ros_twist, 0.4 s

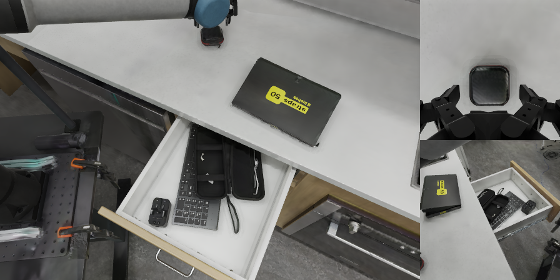R 596 463 66, 0 19 -98, 100 2 0, 85. Camera 531 -243 653, 4 45 -89, 100 -8 0

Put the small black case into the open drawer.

twist: {linear: {x: -0.001, y: 0.005, z: -0.035}, angular: {x: 0.02, y: 0.00, z: 0.00}}
gripper: {position: 0.085}
